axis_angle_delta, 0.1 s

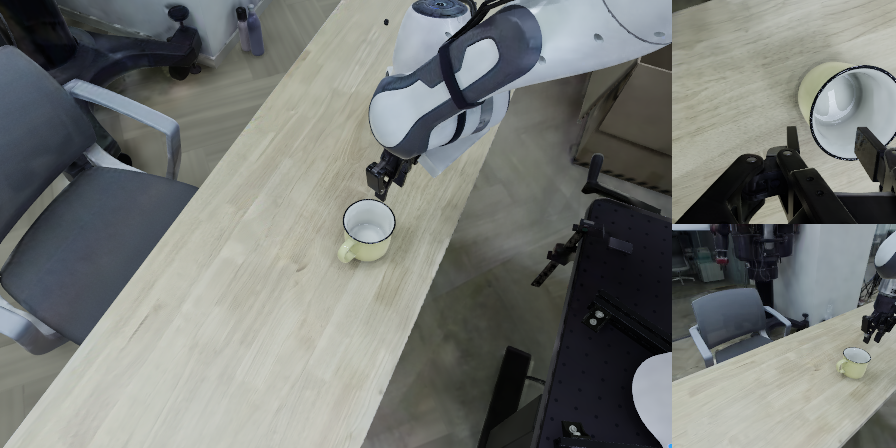R 513 -170 141, 4 14 -99, 33 93 14, 46. Camera 393 349 893, 20 -47 -86, -92 -40 0

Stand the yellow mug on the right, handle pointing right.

position: 0.4 -0.2 -0.4; rotation: 0.71 -0.68 -0.20 0.5; gripper: 4.7
